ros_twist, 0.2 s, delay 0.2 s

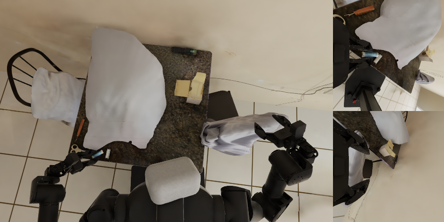R 375 -438 241, 74 33 -59, 39 -92 -3, 92. L 215 384 41, 39 -59 -71, -83 -55 0, 19. Camera 131 11 1278, 26 0 -97, 1 -100 0

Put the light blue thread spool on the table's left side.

right_twist: {linear: {x: 0.000, y: 0.000, z: 0.000}, angular: {x: 0.00, y: 0.00, z: 0.00}}
right_gripper: {position: 0.092}
left_twist: {linear: {x: 0.002, y: -0.002, z: -0.026}, angular: {x: -0.02, y: -0.01, z: -0.01}}
left_gripper: {position: 0.031}
